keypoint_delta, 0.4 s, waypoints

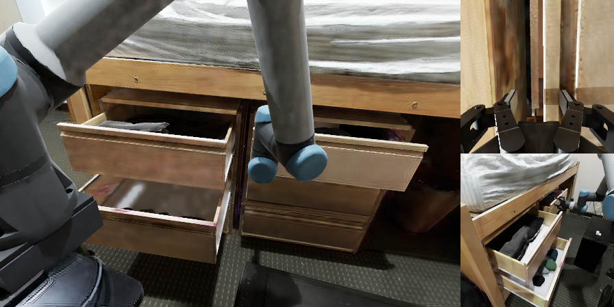R 171 325 766, 26 1 97, -1 100 -1, 55. Camera -128, 2 49 87, 100 -4 0

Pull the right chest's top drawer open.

R499504483500503500501494501
